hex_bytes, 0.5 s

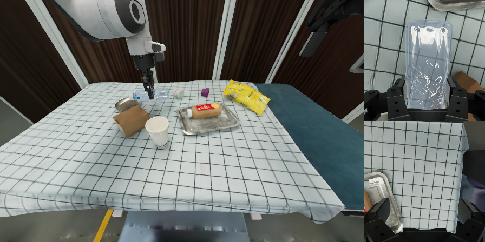R 241 56 209, 0 100 -2, -3 -2 -100, 85. L -140 258 469, 6 99 -14, 9 -15 -98, 44. Camera 357, -1 67 74, 100 2 0

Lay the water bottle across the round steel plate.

8008008008008008000012EA59883C9367BE7EFF23
